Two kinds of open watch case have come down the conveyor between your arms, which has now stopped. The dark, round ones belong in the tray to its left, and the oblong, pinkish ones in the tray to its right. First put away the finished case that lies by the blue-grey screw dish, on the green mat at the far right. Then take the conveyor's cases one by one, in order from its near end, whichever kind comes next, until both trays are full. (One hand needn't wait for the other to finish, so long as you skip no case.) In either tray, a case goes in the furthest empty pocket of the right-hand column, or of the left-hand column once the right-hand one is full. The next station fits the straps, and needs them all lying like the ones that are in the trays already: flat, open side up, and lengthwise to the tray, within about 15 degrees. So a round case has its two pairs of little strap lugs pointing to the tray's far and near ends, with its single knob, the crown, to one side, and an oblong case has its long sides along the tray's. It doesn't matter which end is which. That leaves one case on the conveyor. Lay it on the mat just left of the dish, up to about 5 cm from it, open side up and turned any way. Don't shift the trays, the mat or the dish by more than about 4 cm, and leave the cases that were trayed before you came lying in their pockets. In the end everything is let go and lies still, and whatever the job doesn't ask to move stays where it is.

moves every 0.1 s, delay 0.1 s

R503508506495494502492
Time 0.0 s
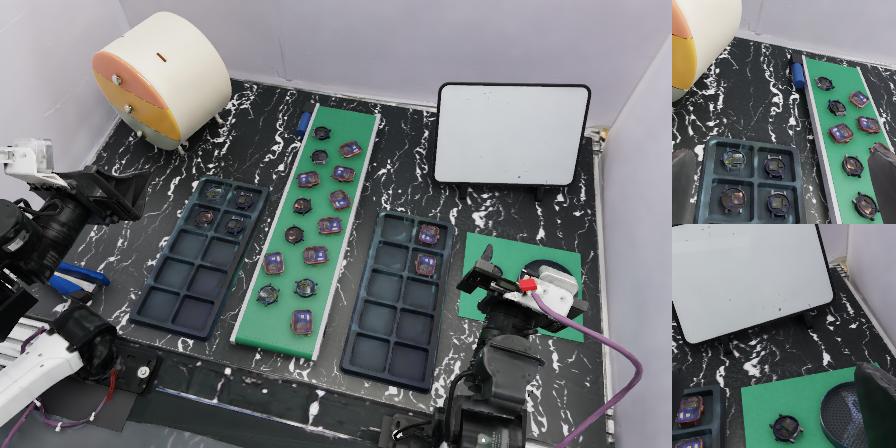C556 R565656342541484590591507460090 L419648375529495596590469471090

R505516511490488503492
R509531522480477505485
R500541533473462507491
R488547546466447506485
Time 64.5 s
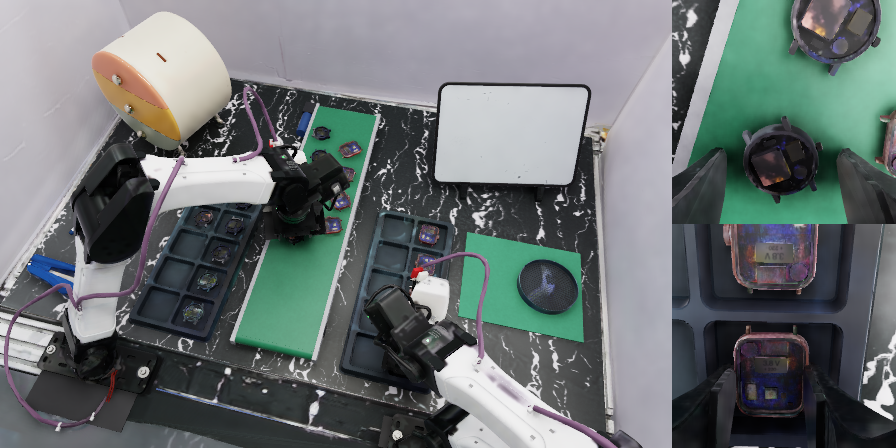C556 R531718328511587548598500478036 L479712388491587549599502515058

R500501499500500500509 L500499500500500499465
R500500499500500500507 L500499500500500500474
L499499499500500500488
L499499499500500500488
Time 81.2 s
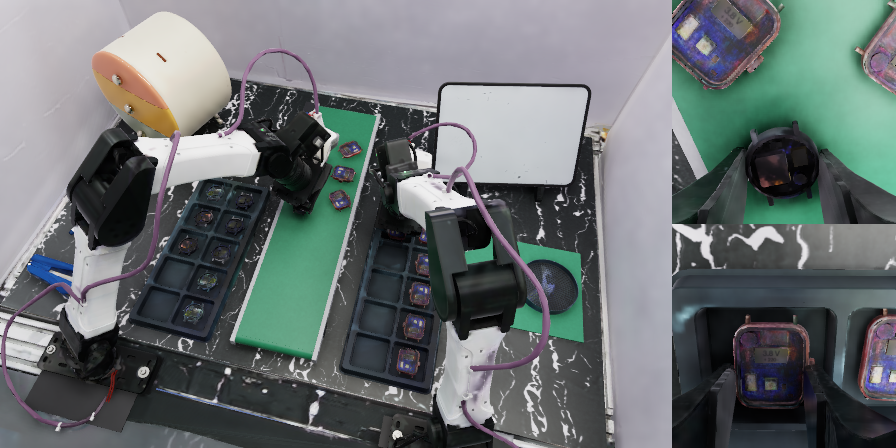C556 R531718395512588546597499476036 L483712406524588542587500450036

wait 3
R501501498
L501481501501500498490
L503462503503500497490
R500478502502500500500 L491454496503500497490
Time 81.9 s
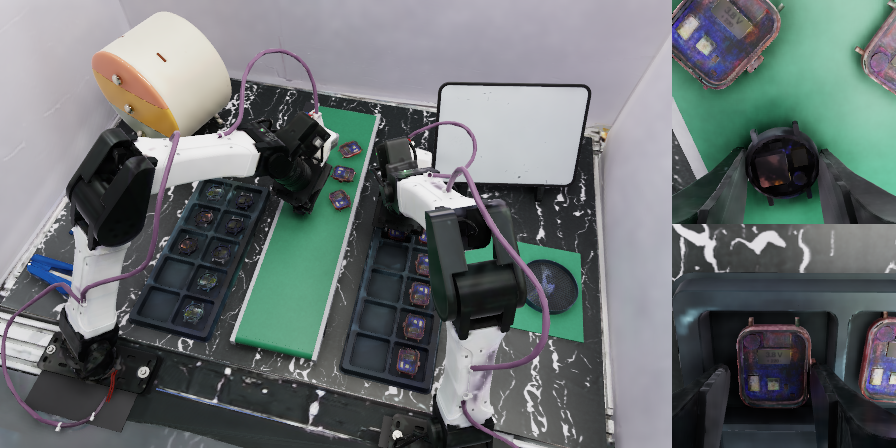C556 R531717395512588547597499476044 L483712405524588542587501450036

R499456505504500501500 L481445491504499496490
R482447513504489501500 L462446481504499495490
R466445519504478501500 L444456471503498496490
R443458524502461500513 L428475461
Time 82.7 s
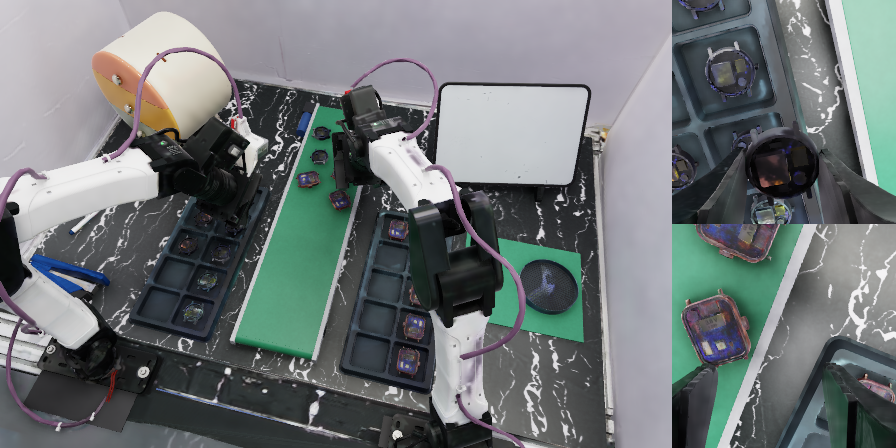C556 R508700410489585552598501520057 L450696385524586545588500453036

R483512498495478498500 L430523463500499500490
R496499495499488500500 L444534470
R498492498501493501500 L456539476498501502490
R498492500502495501500 L477532487498503502490
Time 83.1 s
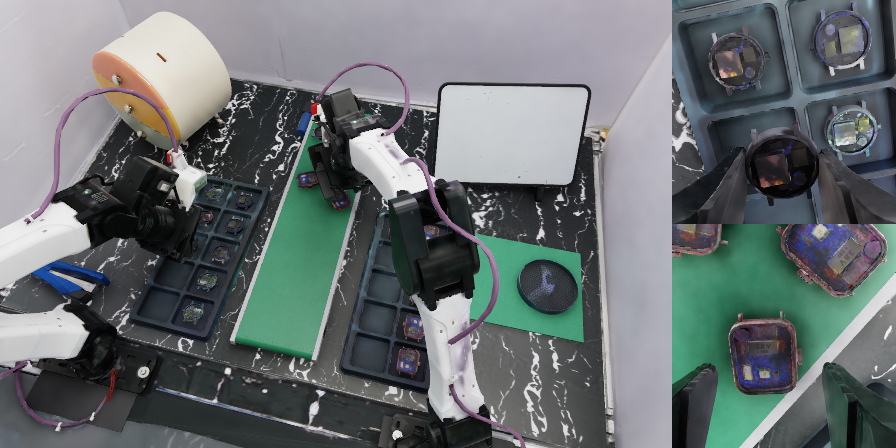C556 R501706410482589542592500540057 L427704372521586546591500458036

R499492500502496501500 L493523498499503501490
R499492500502497501500 L504508507501503499490
R500492500 L507500511503502498490
R500492501 L506497511503501497490
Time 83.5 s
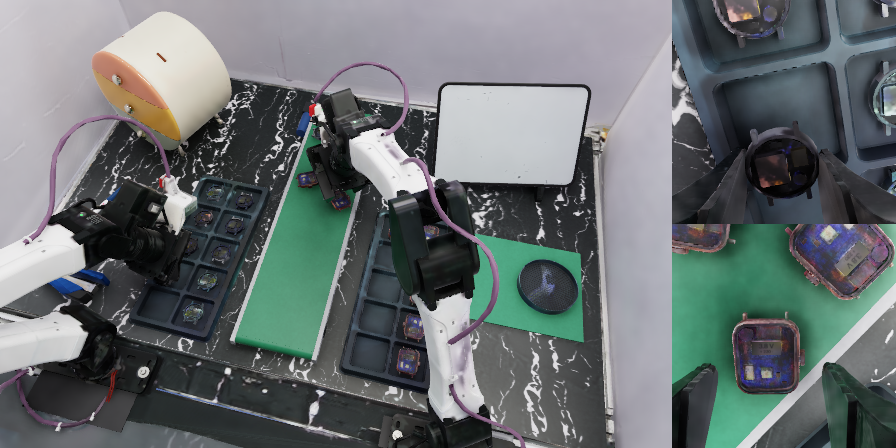C556 R500707410480589541590500543057 L422713368519589542590501456036

R501493501 L505496510502501498490
R501493501 L504497508
R501494501 L504497508
R501496501 L504496507
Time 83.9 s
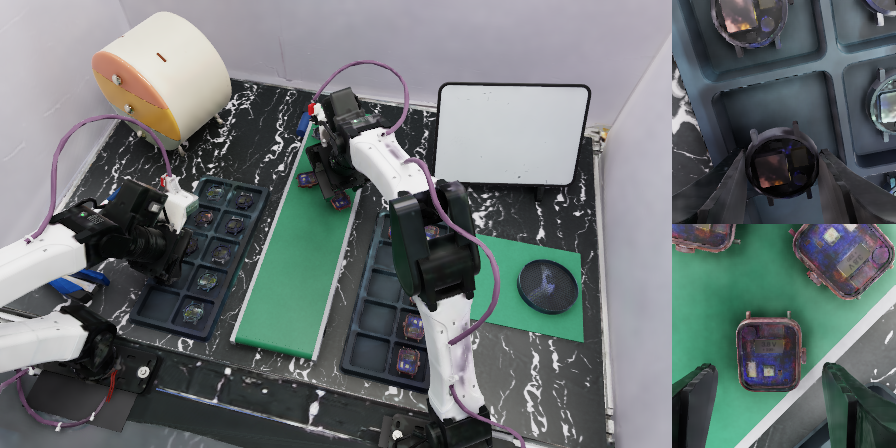C556 R500705410479588542590500544057 L422713369520588542589501455036

L503495506
R501503500 L503494505
R501504500 L502495505
R501504500 L502495504
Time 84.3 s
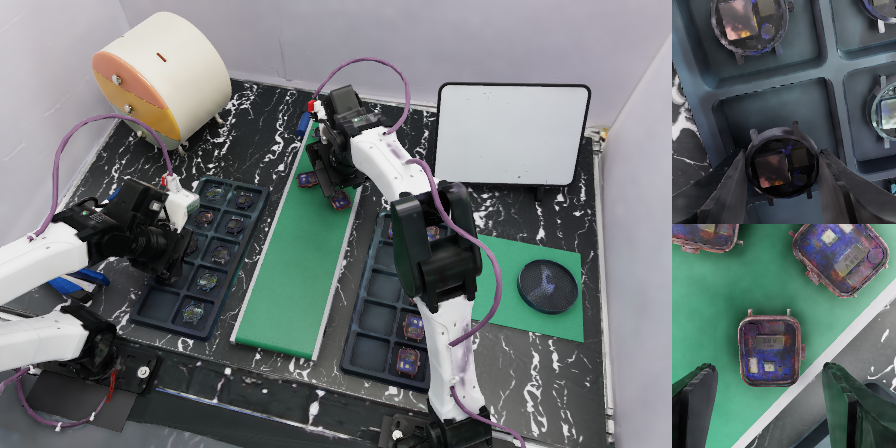C556 R500704410479588543590500544057 L423713369521588542589501455036

R501504500 L502496503
R501504500 L501497502
R501503500
R501503500
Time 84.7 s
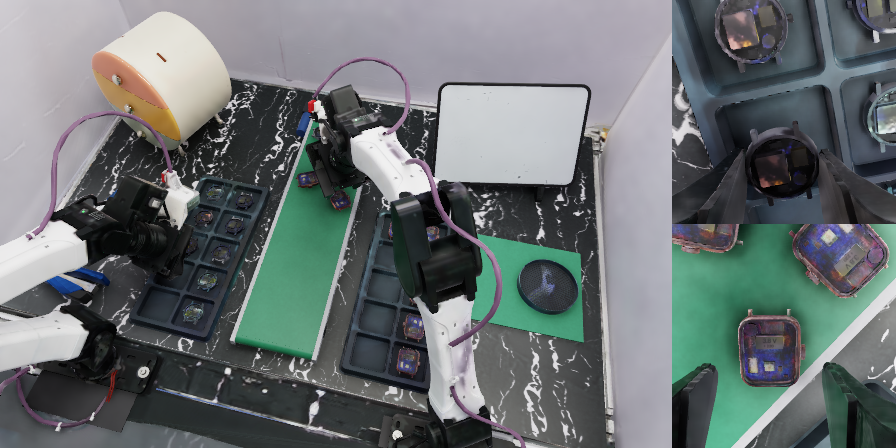C556 R500704410479588543590500544057 L423712370522587544589500455036

R501503500
R501503500
R501503500
R501502500
hold
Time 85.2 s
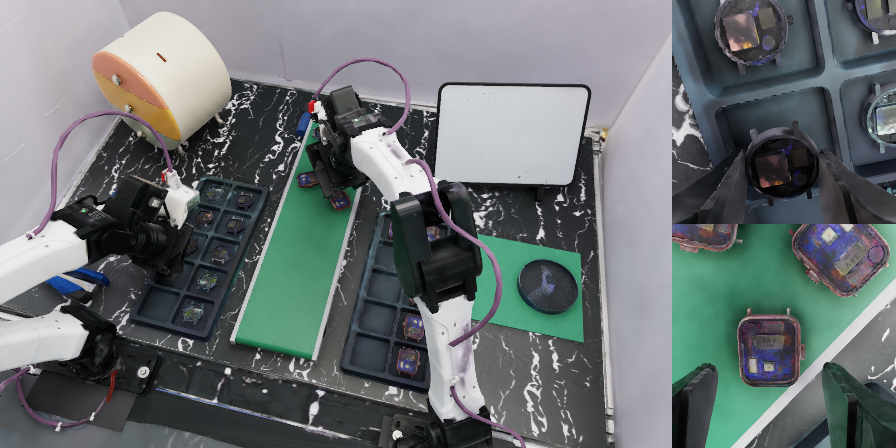C556 R500704410479588543590500544057 L423712370522587544589500455036

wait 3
R499507500 L499505498
R499512499 L499508498
R499517499 L499508498
R498519499 L499508498
R498515501 L499508497
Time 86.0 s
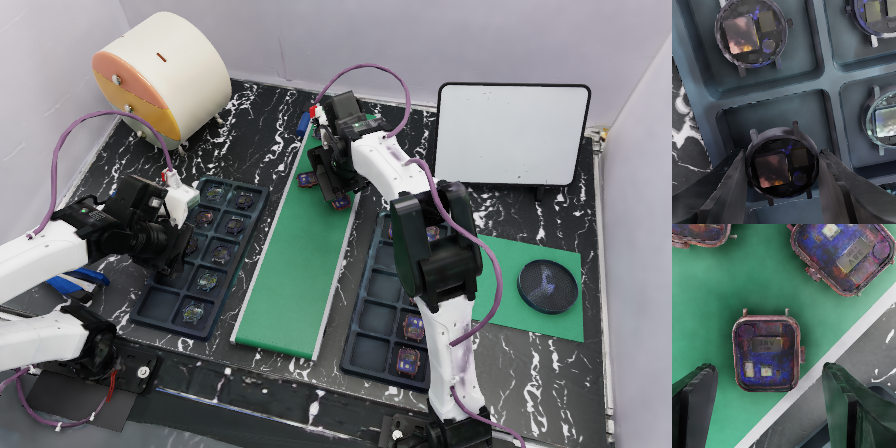C556 R501707409479588542590500544057 L423712371522587544589500455036

R497512503 L498509496
R497508503 L498508496
R497506502 L498506496
R498507501 L500508498
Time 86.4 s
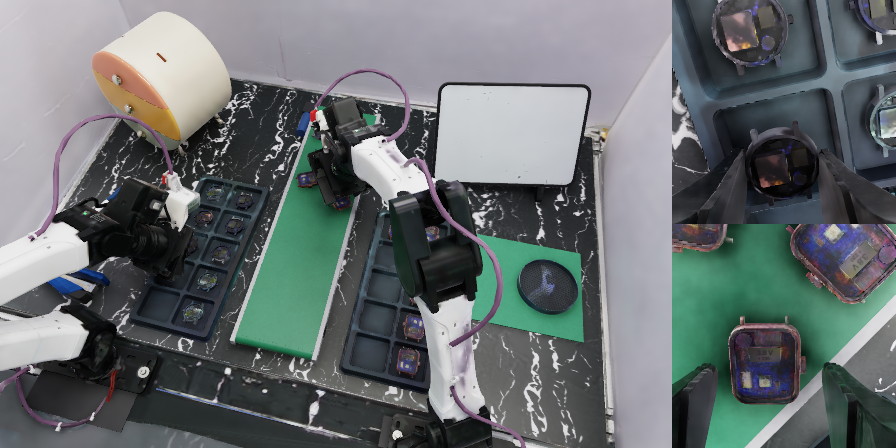C556 R501709410479588543590500544057 L423714370521587544589500455036

R498507499 L500511500
R498507499 L500512500
R498507499 L500510501
R498507499 L502504502
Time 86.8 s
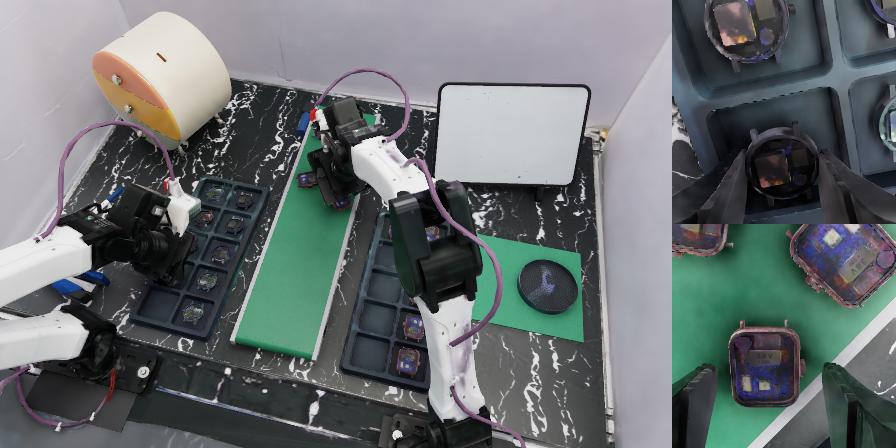C556 R501709410479587544590500544057 L423717369521588543589501455036

R498507499 L502501503
R498506499 L502500502
R498503499
hold
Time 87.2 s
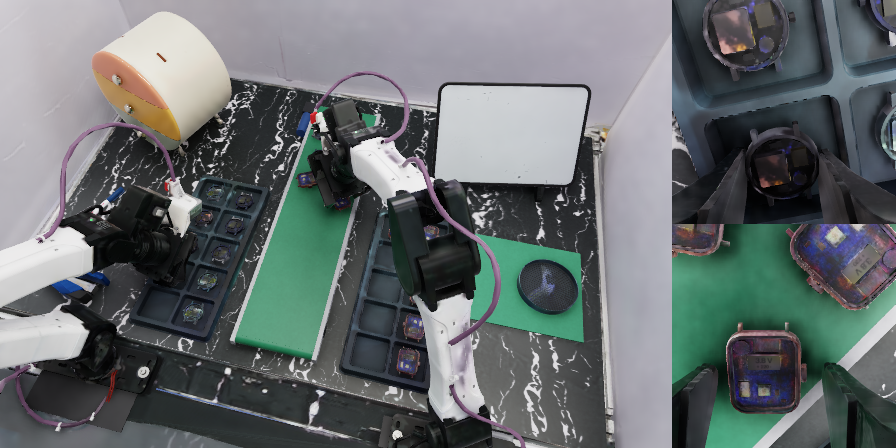C556 R501711410479588543590500544057 L423718370521587544589501455036

R498498500
R499498500
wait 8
R500499500500500500467 L499500499500500500514
R500499500500500500467 L499500500500500500509
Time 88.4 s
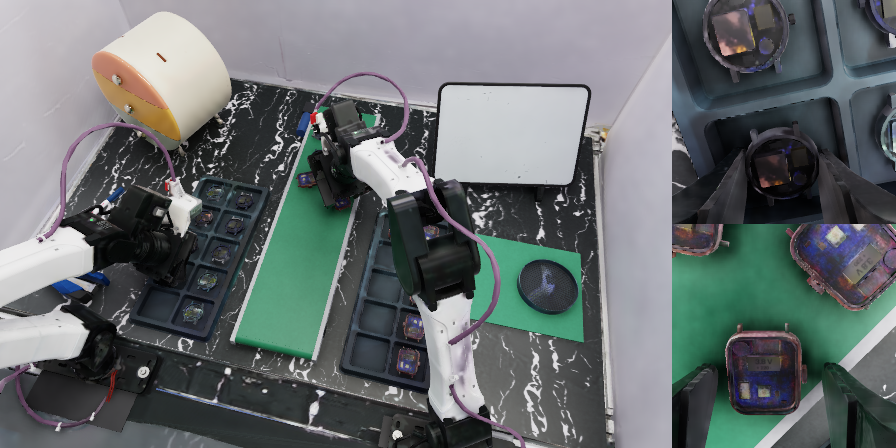C556 R501711410479588542590501543052 L423718370521587544589501455036

R500498500500500500476 L500500499500500499507
R500499500500500500489
R500499500500500500488
R500499500500500500488
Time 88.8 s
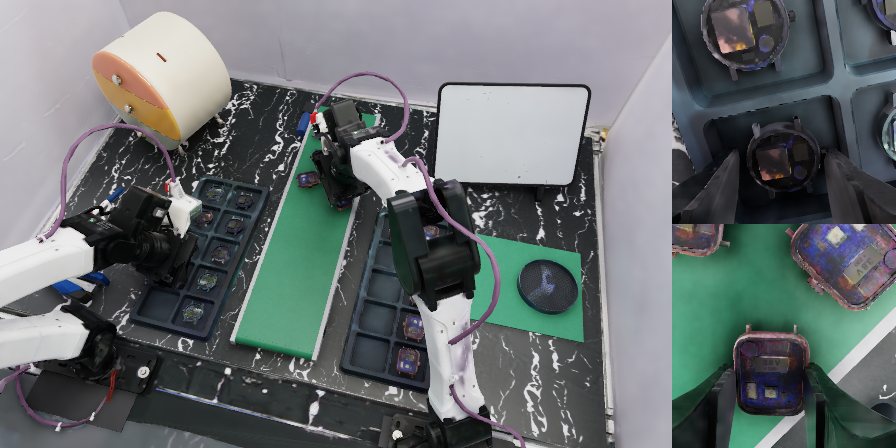C556 R501711410479588542590501543036 L423718370521588543589501455045

L501498501
hold
hold
L502481503502500499500
